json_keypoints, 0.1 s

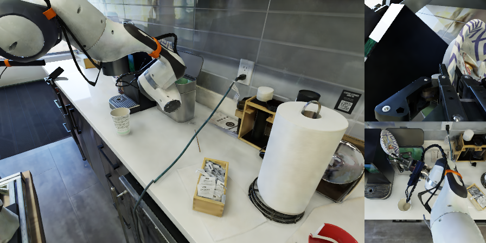R 731 256 283, 35 91 21, 71 -40 58, 11. Camera 260 -571 539, 52 67 -53, 80 -61 1
{"arm": {"points": [689.5, 146.7, 258.0, 720.0, 262.7, 274.3, 742.2, 250.0, 292.5]}}

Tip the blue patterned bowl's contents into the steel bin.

{"arm": {"points": [698.0, 154.6, 245.8, 732.3, 263.4, 285.9, 754.0, 247.1, 300.0]}}
